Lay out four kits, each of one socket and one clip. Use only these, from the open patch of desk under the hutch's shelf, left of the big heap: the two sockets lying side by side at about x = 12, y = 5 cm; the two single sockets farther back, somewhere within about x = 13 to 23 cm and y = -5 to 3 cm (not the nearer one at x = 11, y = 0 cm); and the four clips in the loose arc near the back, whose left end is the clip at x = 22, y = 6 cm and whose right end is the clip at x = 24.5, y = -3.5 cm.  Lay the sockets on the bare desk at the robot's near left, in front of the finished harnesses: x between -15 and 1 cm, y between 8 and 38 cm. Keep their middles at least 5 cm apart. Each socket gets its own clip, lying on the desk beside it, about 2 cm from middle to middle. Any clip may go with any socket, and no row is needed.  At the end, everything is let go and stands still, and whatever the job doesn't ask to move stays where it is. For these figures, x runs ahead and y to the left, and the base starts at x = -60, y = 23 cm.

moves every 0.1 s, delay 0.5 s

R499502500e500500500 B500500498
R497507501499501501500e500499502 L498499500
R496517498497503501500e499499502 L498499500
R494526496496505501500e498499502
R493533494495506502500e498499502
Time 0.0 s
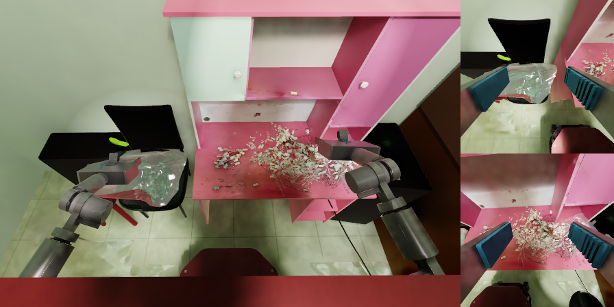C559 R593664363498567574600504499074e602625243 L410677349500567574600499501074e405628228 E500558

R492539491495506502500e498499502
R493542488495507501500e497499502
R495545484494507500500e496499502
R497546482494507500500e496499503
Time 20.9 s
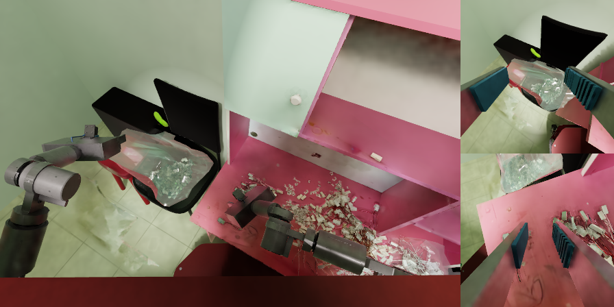C558 R506691320463584540574500567032e585622252 L404641350499567574600499503074e397625240 E500558

hold
R506504501e504500501
R523514504499500499500e517497504
R546526508498500498500e533493507
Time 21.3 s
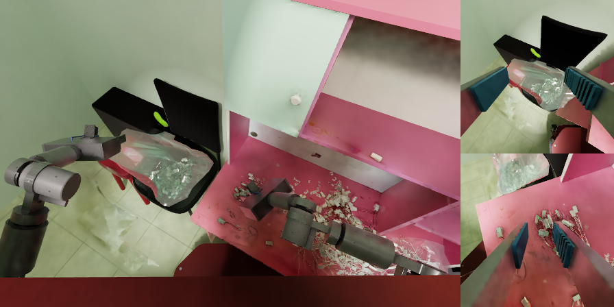C558 R514686322464584541575500566032e595621254 L404641350499567574600499503074e397625240 E500558

R566532512497500497500e545488507
R582530515497502498500e552483506
R588523517498505499500e553479503
R587516516499507499500e547478500
R572508513500507499500e537480498
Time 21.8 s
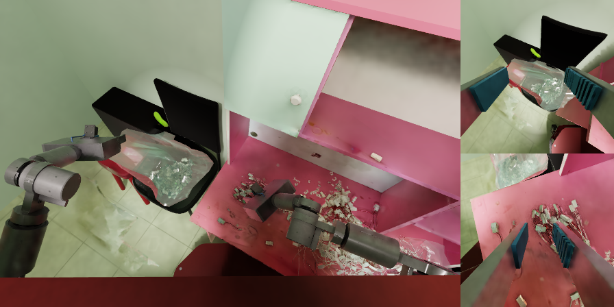C558 R522692323464585539574501567032e602619255 L404641350499567574600499503074e397625240 E500558

R546503509501504499500e522487498
R518501504e508495499
R504500501
hold
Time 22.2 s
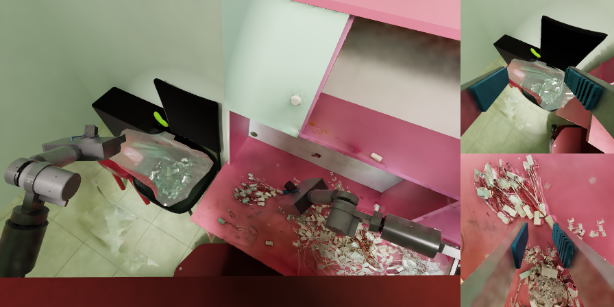C558 R557702330468587538578501563032e620612257 L404641350499567574600499503074e397625240 E500558

hold
hold
R500502500
R500504500
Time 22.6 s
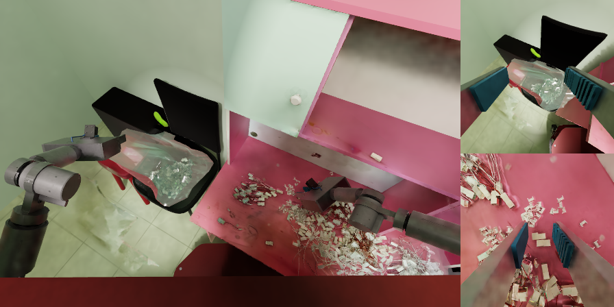C558 R569703333470587540580500560032e628608257 L404641350499567574600499503074e397625240 E500558

R500504500
R499504499e503494509
R500504499e504492511
R502503501
R500503501
R500504500
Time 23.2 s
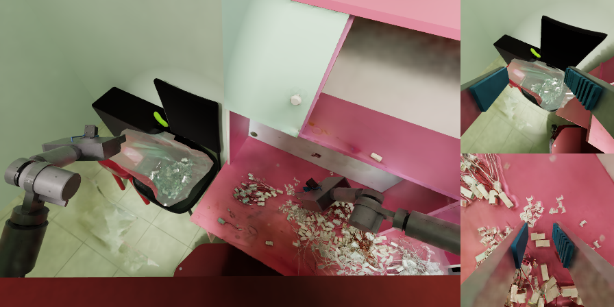C558 R569703333470587540580500560032e628608257 L404641350499567574600499503074e397625240 E500558

R499504500e500496507
R500504500e501495508
R501503501
R500503500
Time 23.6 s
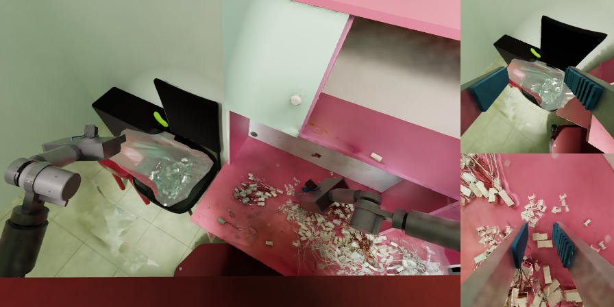C558 R569705333470587540580500560032e628606260 L404641350499567574600499503074e397625240 E500558

R500504500
R500504500
R500504500
R500504500
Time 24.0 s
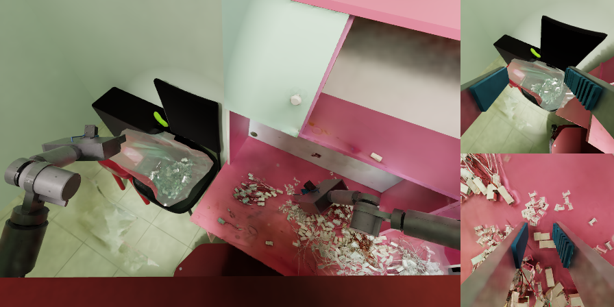C558 R568707333470587540580500560032e628606262 L404641350499567574600499503074e397625240 E500558

R500504500
R500504499
R500503500
R500502500
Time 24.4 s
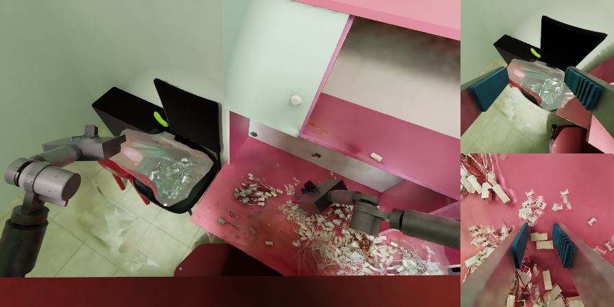C558 R569708333470587540580500560032e627606262 L404641350499567574600499503074e397625240 E500558

R500502500
R500502500
R500502500
R500502500
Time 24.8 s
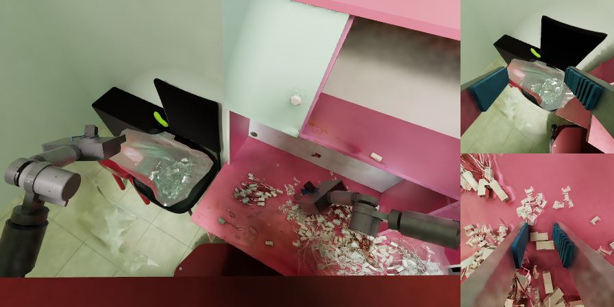C558 R569709333470587540580500560032e627607262 L404641350499567574600499503074e397625240 E500558

R500503500
R500503500e500498504
R500500500
R500500500
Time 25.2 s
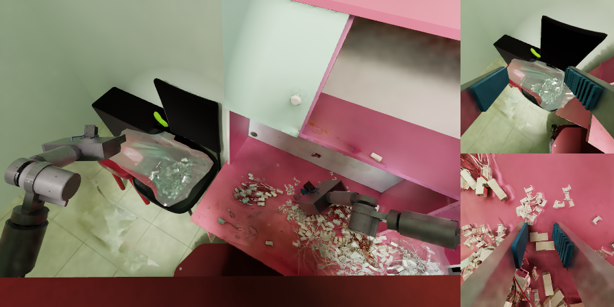C558 R569710333470587540580500560032e626607262 L404641350499567574600499503074e397625240 E500558

hold
R500500499
R501499499
hold
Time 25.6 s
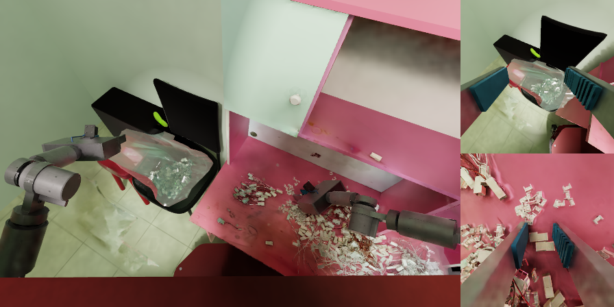C558 R568710333470586540580500560032e626607263 L404641350499567574600499503074e397625240 E500558

hold
hold
hold
R500500500500500500484
R500500500500500500484
